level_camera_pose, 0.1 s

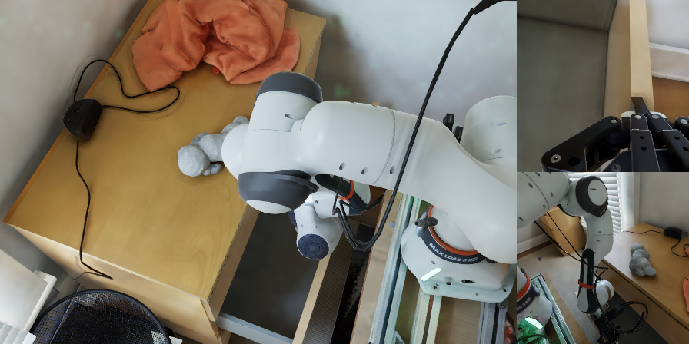R 233 1270 589, 34 65 68, 94 -17 -31, 0. Camera 1001, 0 89 46, 100 0 0
R558817397534565568594483469000

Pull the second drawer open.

R564821394539567563592477467000
